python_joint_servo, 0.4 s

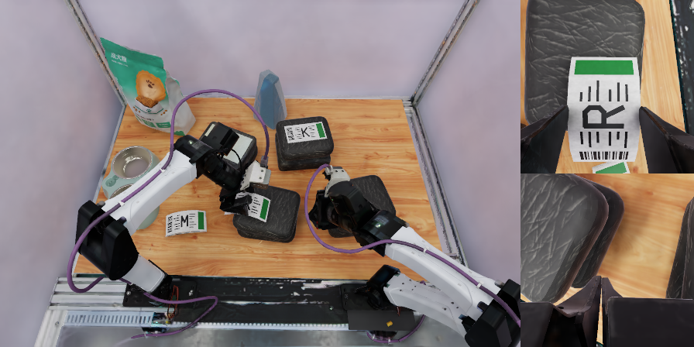R joints 41 52 35 -26 4 31, 199 -123 122, 59 44 -68, 27 -90 -34, 0. L joints -34 88 78 -61 42 59, 213 54 176, -18 -68 -71, -98 19 6, 68. Camera -156 6 947, 51 2 -86, 2 -100 -1
right.servo_j([0.723, 0.915, 0.615, -0.447, 0.067, 0.548])
right.gripper.move(0.000)
left.servo_j([-0.589, 1.541, 1.353, -1.064, 0.734, 1.028])
left.gripper.move(0.068)

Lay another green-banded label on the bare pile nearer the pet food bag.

left.servo_j([-0.670, 1.619, 1.438, -0.976, 0.684, 0.950])
left.gripper.move(0.050)
